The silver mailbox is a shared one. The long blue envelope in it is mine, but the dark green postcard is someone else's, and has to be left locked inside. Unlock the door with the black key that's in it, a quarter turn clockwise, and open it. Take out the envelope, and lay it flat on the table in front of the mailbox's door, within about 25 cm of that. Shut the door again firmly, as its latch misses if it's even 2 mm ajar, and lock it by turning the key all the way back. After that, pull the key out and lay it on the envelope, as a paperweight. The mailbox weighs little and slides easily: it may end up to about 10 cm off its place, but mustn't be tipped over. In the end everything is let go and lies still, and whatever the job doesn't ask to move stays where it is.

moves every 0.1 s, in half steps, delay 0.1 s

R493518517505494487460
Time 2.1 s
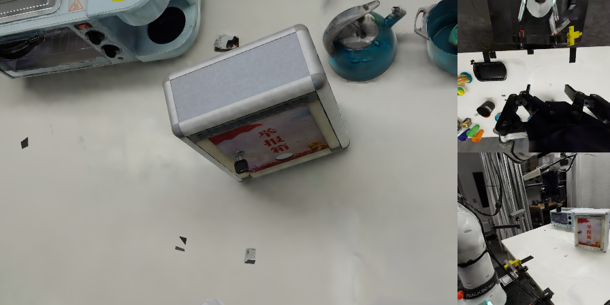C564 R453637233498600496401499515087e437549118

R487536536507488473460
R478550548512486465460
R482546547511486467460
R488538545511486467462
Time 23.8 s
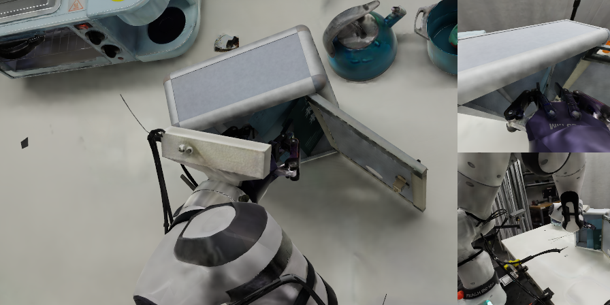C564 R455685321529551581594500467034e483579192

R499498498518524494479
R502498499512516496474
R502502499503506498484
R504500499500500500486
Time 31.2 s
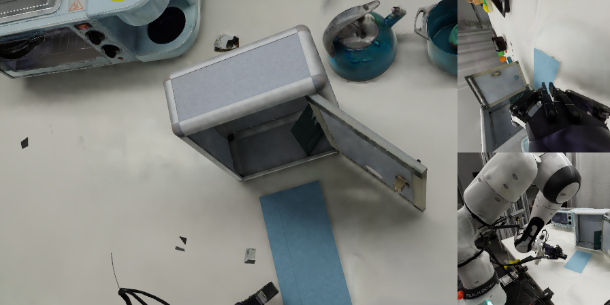C564 R443717262564549559447584487015e480595207

R490498497
R496498498
hold
hold
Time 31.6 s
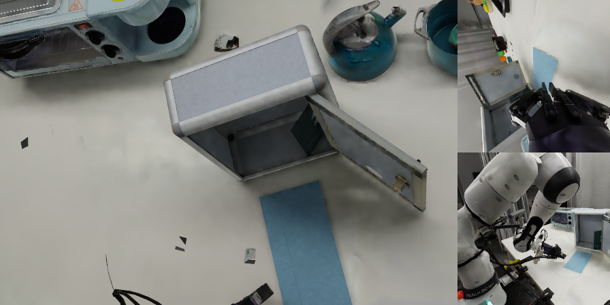C564 R442717262564549559447584488015e480594206

hold
R511476502491490504500
R523452505480478510500
R542434507473472514500
R548438502472474515500
R547454504473482517500
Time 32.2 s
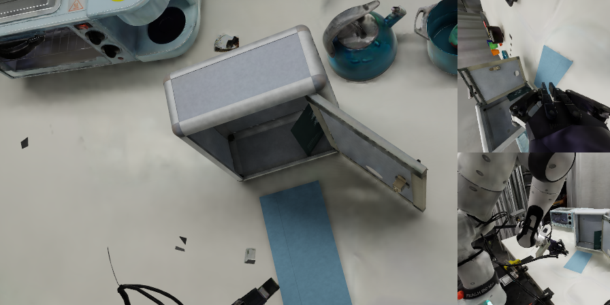C564 R448707263549564559444575465015e487578187

R554462503472488520500
R541476503482494513500
R541480503482496516500
R546482499477496516500
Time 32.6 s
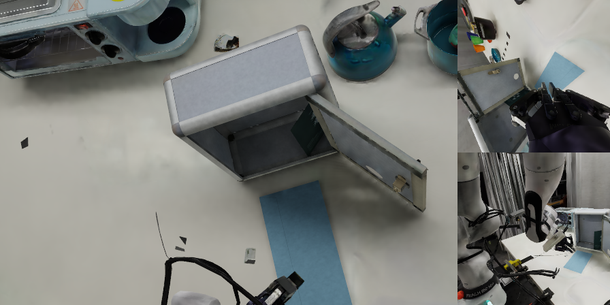C564 R457701264539576552439564453015e491569169

R545478505482498516500
R554482500482498516500
R545490495477500519500
R546484506480500517500
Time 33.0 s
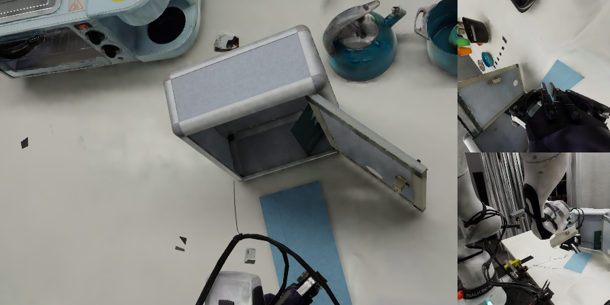C564 R468698264527588538432546443015e493567160

R554484503482498516500
R547490494477500519500
R547484504481500518500
R550484504483500517500
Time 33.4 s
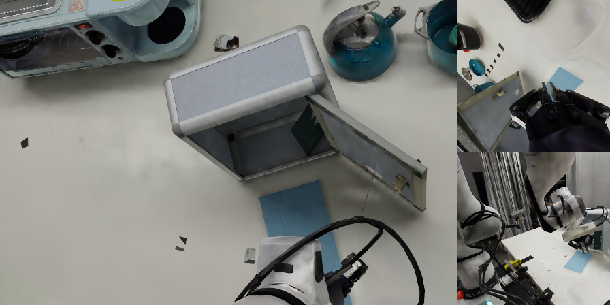C564 R478695264518595527427531439015e495568156

R549488500477500519500
R549484507480500517500
R551484513484500519500
R545488512482502520500
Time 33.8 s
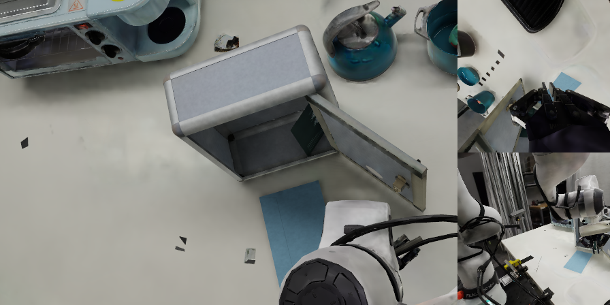C564 R488692265506599514424513436015e501573152

R550484516482502520500
R549484527485502520500
R545488532487504524500
R553486533489504523500
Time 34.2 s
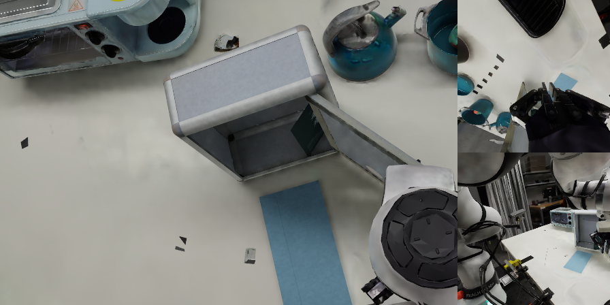C564 R498688268491600503422495438015e506580154

R548488540491504521500
R538486549495506521500
R545484559496508525500
R532492534498504514500
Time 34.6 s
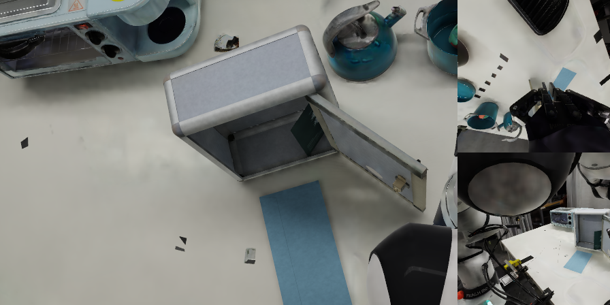C564 R508685278472596500421477443015e510590163

R526494536499504516500
R522486548500506520500
R536486558497508524500
R521492561497508530500
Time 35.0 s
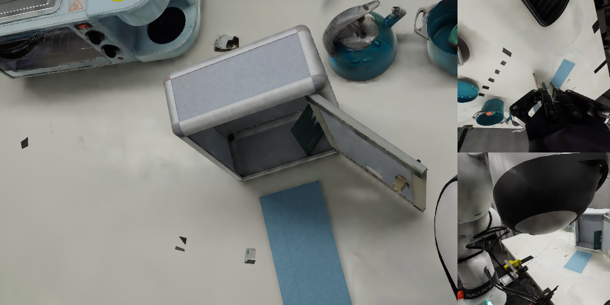C564 R514683286459591501423466447015e510599172

R500488569499508533500
R483488566502508538500
R467494560504506537500
R447494546504506537500
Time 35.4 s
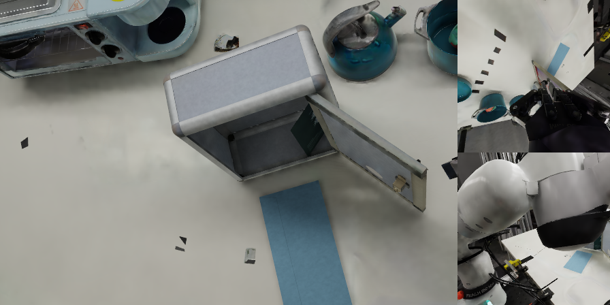C564 R511681298440580504430449450015e508611184

R446492531504506537500
R447496494503504532500
R446500465501504526500
R448498451501504522500
